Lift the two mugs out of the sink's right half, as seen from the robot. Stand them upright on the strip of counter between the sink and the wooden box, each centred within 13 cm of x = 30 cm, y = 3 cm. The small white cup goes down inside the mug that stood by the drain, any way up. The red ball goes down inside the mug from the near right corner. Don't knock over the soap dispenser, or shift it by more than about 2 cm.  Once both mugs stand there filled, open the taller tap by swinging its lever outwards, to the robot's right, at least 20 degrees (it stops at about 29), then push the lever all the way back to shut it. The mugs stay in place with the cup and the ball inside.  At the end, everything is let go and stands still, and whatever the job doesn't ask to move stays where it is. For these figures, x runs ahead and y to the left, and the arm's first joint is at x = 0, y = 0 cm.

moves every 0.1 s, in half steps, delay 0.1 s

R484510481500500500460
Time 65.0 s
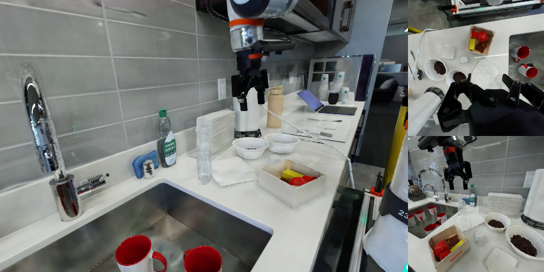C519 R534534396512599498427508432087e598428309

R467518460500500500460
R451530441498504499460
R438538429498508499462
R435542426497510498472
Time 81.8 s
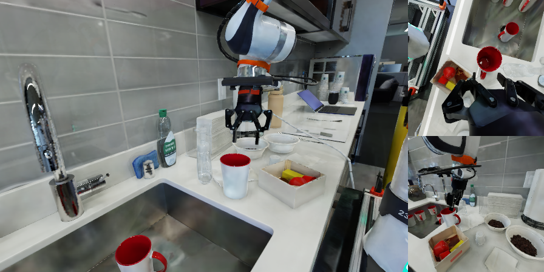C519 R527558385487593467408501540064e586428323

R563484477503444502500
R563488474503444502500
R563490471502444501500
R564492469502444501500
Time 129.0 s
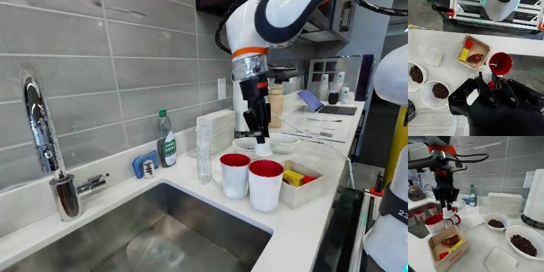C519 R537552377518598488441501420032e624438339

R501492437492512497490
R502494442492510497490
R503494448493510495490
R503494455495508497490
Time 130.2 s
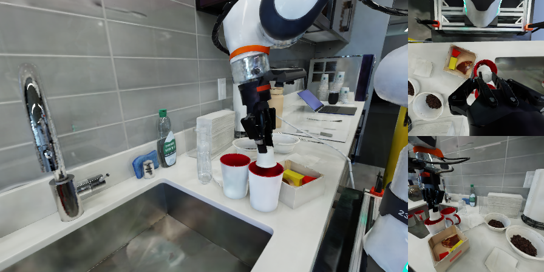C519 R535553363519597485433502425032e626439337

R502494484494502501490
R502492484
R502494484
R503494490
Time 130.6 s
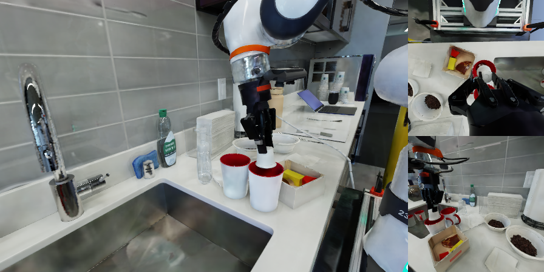C519 R535553362518597484433500426032e626439337

R505496493
R506498499
R504498501
R504498501
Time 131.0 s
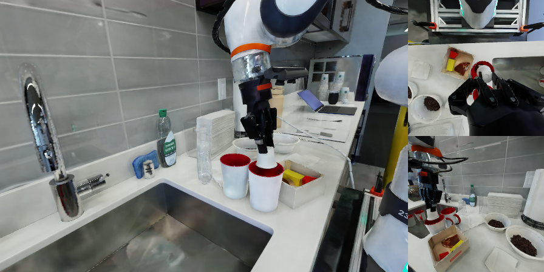C519 R535552361518597483432500427032e627439336

hold
hold
hold
hold
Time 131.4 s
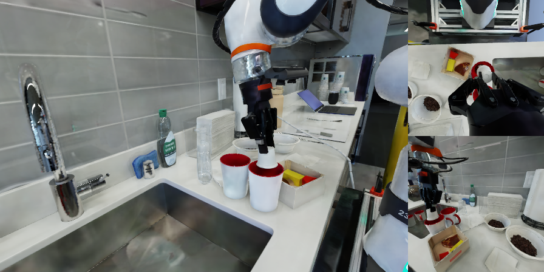C519 R535552361518597483432499426032e627439336

R500526503
R502548504
R502566504
R500560507
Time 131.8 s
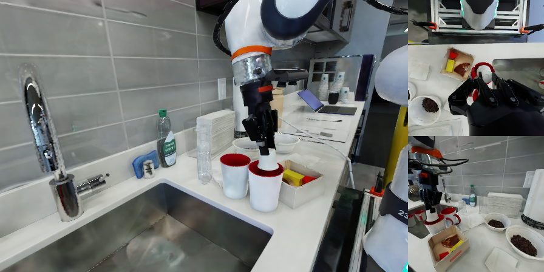C519 R536555360518597482433499426032e626438336

R499556509
R495550511
R493548510
R493544510
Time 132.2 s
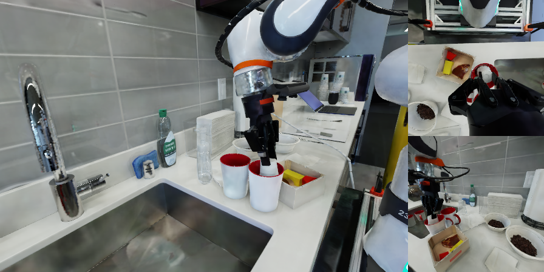C519 R537561360518596480432498427032e622436336

R493540510
R493538510
R491532509
R493532507
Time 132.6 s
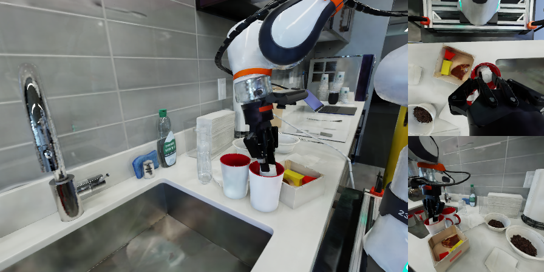C519 R536565360518596480432498427032e618435337

R493530507
R493528507
R493524507
R494518505
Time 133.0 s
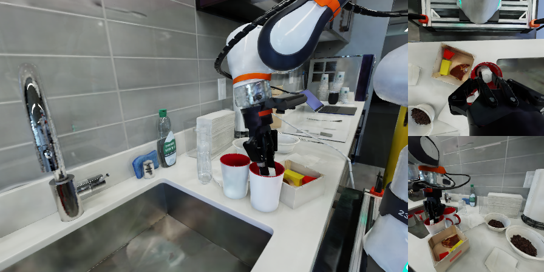C519 R536567360519596481432498427032e615434337

R494516505503498500514
R494514505503498500511
R494514505503498500511
R494512505
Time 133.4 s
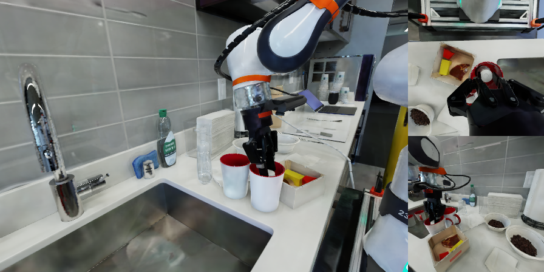C519 R536568360519596481432498427041e614434338

R495508507e494502508
R498502506e500502507
R500498507
R498496506
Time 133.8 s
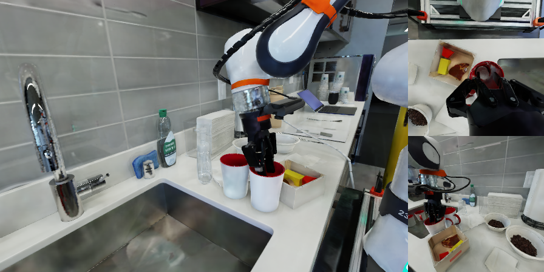C519 R536570360519596482433499425043e612434339

R498496503
R499496502
hold
hold
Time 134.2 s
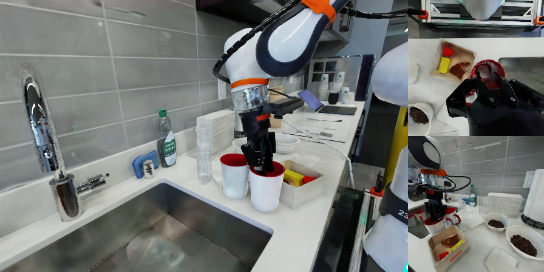C519 R536570361519597483433500425043e612434339

R501498496
R501498496
R501498496
R501498496
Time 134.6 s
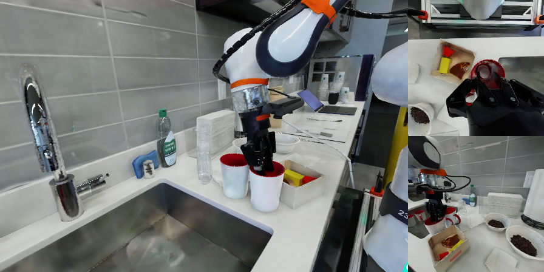C519 R536570361519597483433500426043e612434339

R501498496
hold
hold
hold
hold
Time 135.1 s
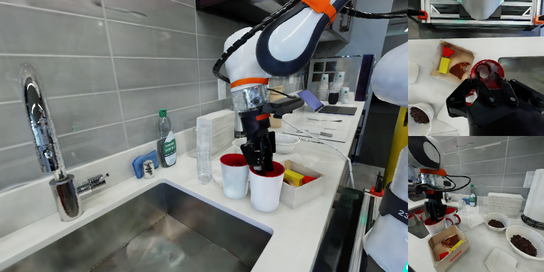C519 R535570361519597483433500426043e612434339

hold
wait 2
R500472500
R500444500
R464416502502500504500
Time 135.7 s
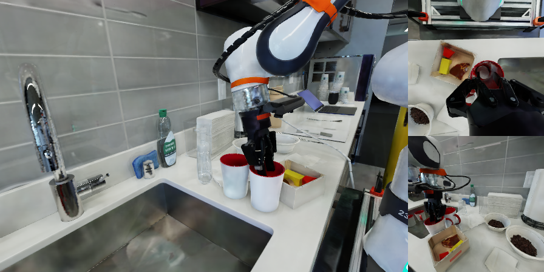C519 R536568361520596482433500426043e614434339

R430400509506500509500
R408414508508500513500
R400434502507500510500
R400452495506500509500
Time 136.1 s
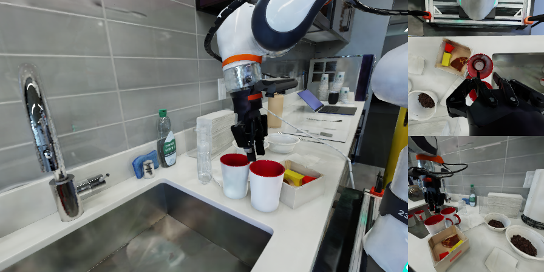C519 R527557362515598486434500425043e618436340

R425472495
R421484500507500505490
R412492503508502506490
R396494504510502510494
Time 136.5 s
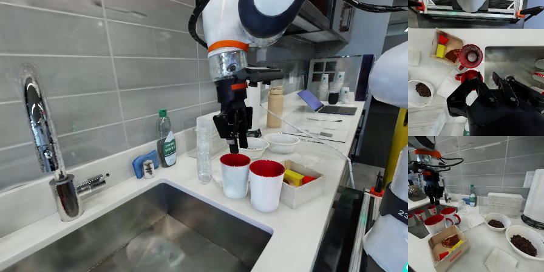C519 R516551361511599489434499425036e614435341

R413498504508500506500
R411502508510500507500
R405506509511500508500
R393508509512502511500
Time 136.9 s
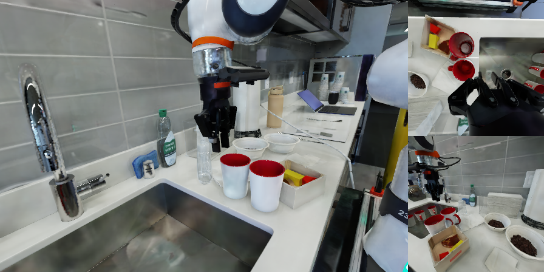C519 R505550360506600493435499424033e606433340

R413510509510502507500
R411512510510502507500
R405514513511500508500
R392514514512500511500
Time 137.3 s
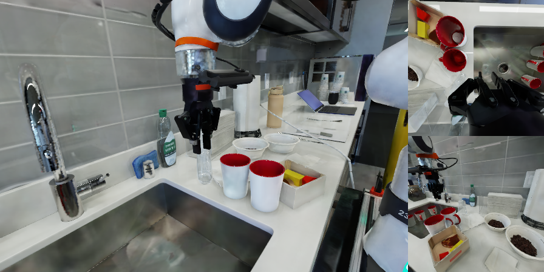C519 R493550359501600497435499424033e596431338

R412512513511500508500
R408514515513498509500
R401514518513496509500
R391516518513496512500
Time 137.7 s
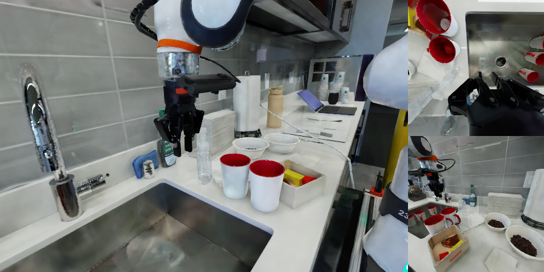C519 R481551359496600501434498425033e585429333

R412514520513496509500
R408516522516496509500
R403516522516494509500
R392516521515494510500
